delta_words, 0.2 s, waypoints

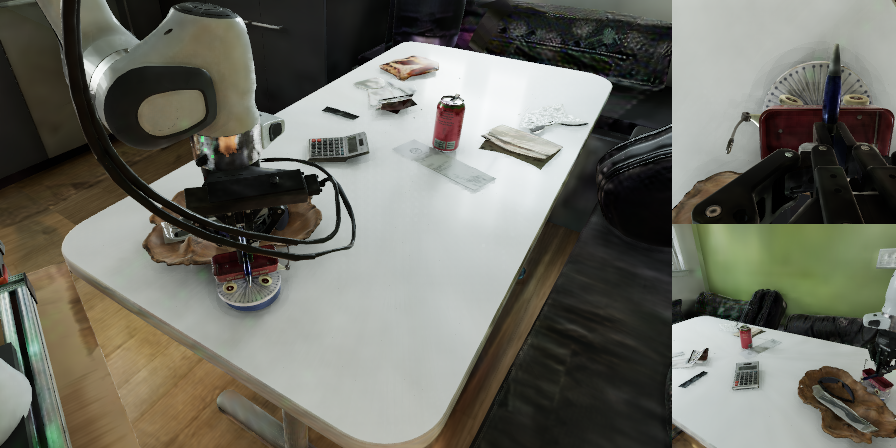R -136 469 536, 0 100 0, -97 0 -26, 10. Camera 563, 0 61 79, 100 0 0

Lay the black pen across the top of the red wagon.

R right 0 tipaway 0 close 7
